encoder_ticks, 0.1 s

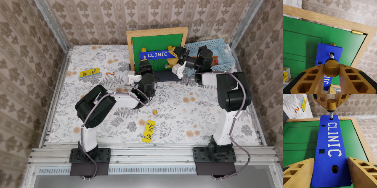R joints 7 113 61 53 -57 -89, 469 -107 216, 44 90 1, 1 -1 100, 58. L joints -51 110 59 52 -54 -103, 419 23 222, 100 8 0, -2 23 97, 24. Camera -181 22 950, 49 3 -87, 0 -100 -3
2131,3334,2743,2656,1402,1041,58,1472,3304,2724,2642,1430,881,24

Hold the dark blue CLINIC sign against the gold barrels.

2131,3334,2743,2656,1402,1040,17,1474,3307,2730,2637,1428,1060,0
